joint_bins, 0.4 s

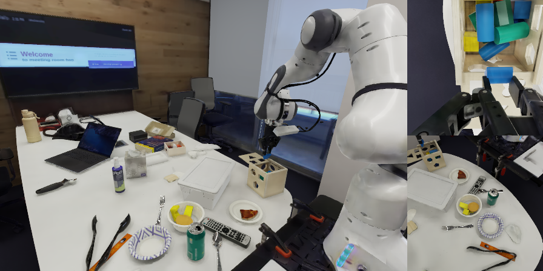R joints -33 33 -3 -115 7 153 -27, 505 -363 201, 8 -2 -100, 26 97 1, 29. Camera -35 572 662, 70 -62 -34, -66 -75 2

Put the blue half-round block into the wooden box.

126 144 130 133 130 139 126 0
